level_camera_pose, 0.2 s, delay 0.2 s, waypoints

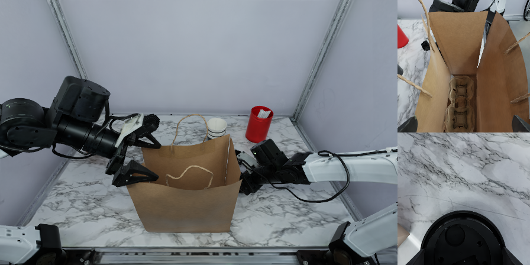R 173 589 433, -39 81 43, 74 0 67, 71. L -97 333 297, 82 57 9, 9 2 -100, 93. Camera 647, 1 64 77, 100 -2 0
R543647358461581543574500567071 L476583324582557509509502400093

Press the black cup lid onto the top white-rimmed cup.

R541621366461581543575501567067 L475586325579560508510501401094
